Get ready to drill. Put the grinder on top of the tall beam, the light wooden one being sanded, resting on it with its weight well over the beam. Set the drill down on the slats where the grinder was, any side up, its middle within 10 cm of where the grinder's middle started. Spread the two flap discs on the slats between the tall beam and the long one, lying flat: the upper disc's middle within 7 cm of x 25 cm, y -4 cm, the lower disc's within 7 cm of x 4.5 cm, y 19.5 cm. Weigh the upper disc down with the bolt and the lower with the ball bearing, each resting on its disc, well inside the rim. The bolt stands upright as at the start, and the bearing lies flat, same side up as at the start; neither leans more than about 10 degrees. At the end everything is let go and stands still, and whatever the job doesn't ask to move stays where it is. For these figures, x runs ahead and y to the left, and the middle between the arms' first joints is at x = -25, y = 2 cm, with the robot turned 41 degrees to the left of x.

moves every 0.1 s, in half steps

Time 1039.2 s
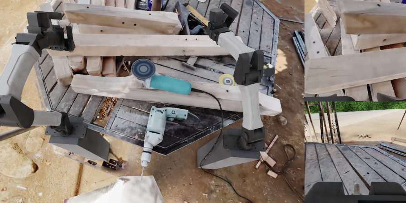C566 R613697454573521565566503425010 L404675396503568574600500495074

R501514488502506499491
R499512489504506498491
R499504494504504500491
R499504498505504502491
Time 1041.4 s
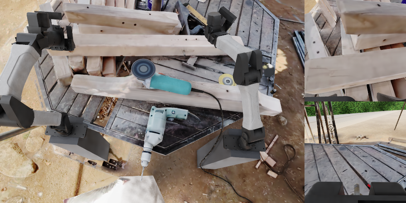C566 R613700452575519563564505423010 L404675396503568574600500495074

R518516504
R521518505497496499491
R529516507495494498491
R537516506492492497491
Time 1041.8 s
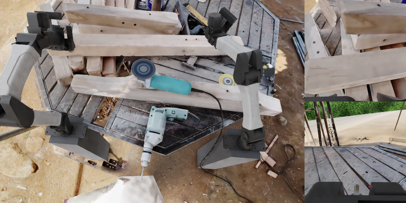C566 R614701453575517564563509423010 L404675396503568574600500495074

R541516505489492497491
R543516505485490497491
R543516500482490496491
R539514497481490494491
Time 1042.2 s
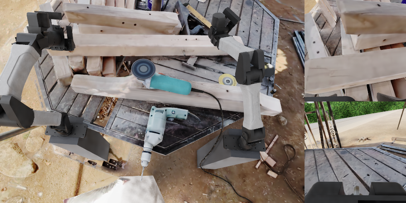C566 R619701455574516566564513425010 L404675396503568574600500495074

R535514493480492492491
R533512490477492491491
R533510490477492491491
R533508490477492491491
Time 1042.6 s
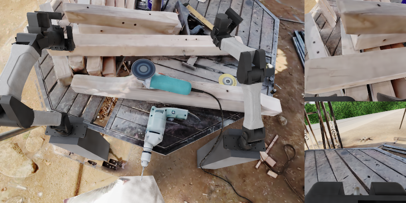C566 R621702456573515567566514426010 L404675396503568574600500495074

R531508486477494491491
R527506483477494490491
R525506483477496490491
R522506482477498490491
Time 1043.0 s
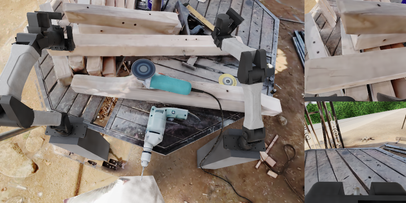C566 R622702457571515569567515427010 L404675396503568574600500495074

R524506481477498490491
R524504481477498490491
R522506482477498491491
R518506484480500492491
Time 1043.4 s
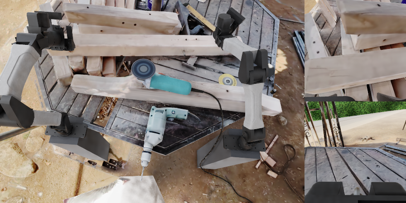C566 R624702456570517569569509428010 L404675396503568574600500495074

R511506487484502495491
R503504489490500498491
R495502494
R488500499
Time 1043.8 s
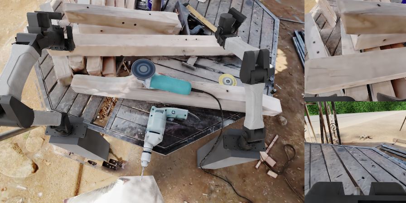C566 R626703455571519568568504427010 L404675396503568574600500495074

R488498499
R488498499
R493498499
R496498500
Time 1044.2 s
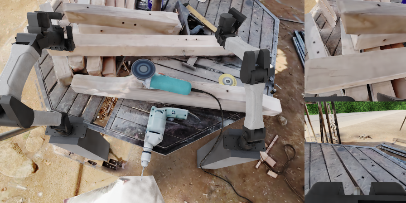C566 R626703455571520568568504427010 L404675396503568574600500495074

R496498500
R496498500
R496498500
R496498502
R496498502
R496498502
R496498502
R496498502
R496498502
R496482505504500500490
R496464509507500501490
R497442511505496504490
R498420513501490506490
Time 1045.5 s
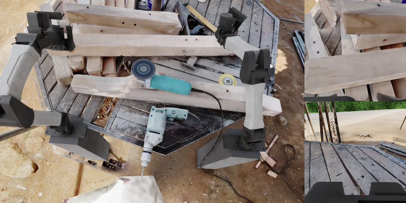C566 R626703455570522568569502428010 L404675396503568574600500495074

R501400511496484509490
R507380510495480512490
R509366504496478513490
R515360499497478515490
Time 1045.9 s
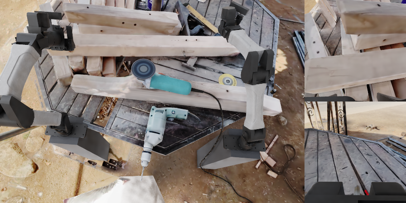C566 R622699455562533571576497435010 L404675396503568574600500495074

R521368489495480516491
R526380480492482515491
R524396469490484515491
R523412461485484515491
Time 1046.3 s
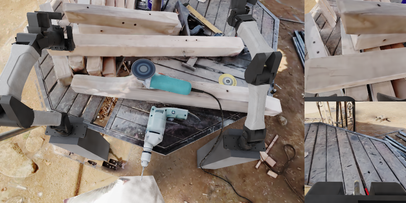C566 R622687452549546574584499445010 L404675396503568574600500495074

R517428455482484514491
R516442449477484512491
R512458442475484513491
R510470438473484512491
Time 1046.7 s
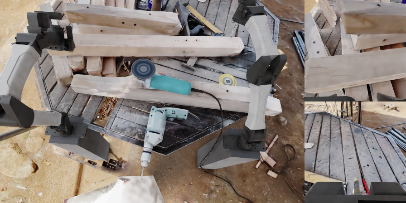C566 R621681445539558571588499452010 L404675396503568574600500495074

R509486443474486511491
R510494450476488510491
R510500459481490510491
R513502468484492508491
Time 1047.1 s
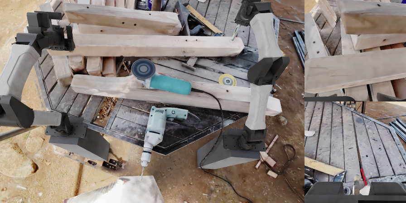C566 R620680439534566567590498457010 L404675396503568574600500495074

R511504474486492507491
R512506476488494507491
R512510480488494507491
R512512480488494507491
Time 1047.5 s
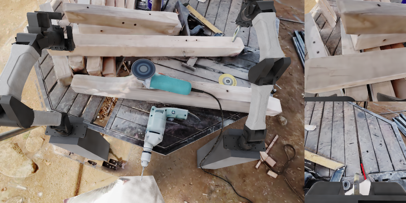C566 R620680435529571564591499459010 L404675396503568574600500495074

R513514477488494507491
R513514482489496506491
R515514485490496503491
R517514493492498502491
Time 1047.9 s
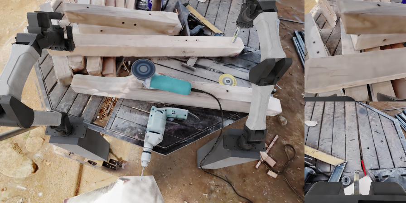C566 R619680433527573563592499461010 L404675396503568574600500495074

R517514498494500501491
R519514497495500503491
R519514501
R517514502
